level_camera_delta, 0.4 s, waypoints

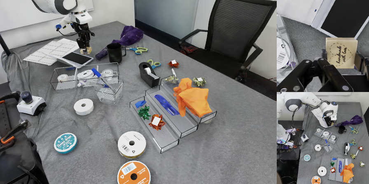R -306 479 922, 1 100 0, 9 0 100, 50. Camera 572, -2 66 75, 100 3 0

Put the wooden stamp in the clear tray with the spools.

R616485374500476501461
